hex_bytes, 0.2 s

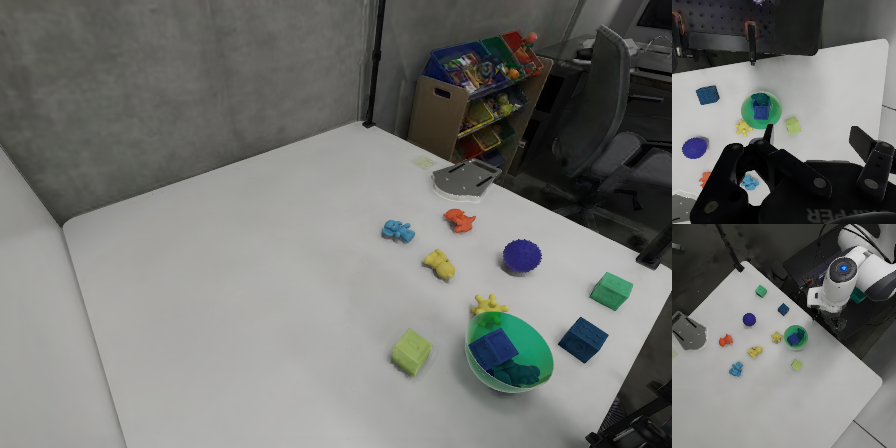R 341 195 192, -19 98 -8, -85 -21 -48, 88. Camera 641, 1 66 75, 100 -2 0

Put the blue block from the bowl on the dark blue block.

749729A8D8447F68570F4
